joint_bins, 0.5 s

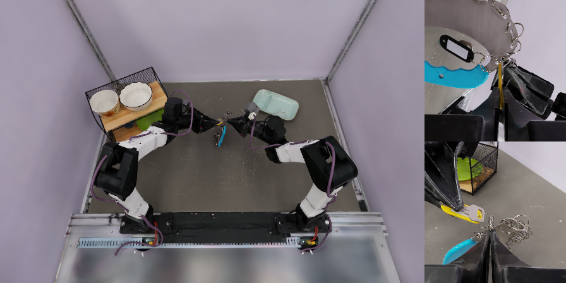R joints 24 98 38 62 -33 -2, 373 -34 171, 54 84 3, 84 -54 5, 2. L joints -21 95 58 8 36 -84, 362 28 179, 43 -80 -41, 39 -24 89, 4. Camera -165 16 960, 49 3 -87, 0 -100 -3

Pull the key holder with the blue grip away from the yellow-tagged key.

127 136 124 151 127 134 0 133 133 125 144 138 111 0
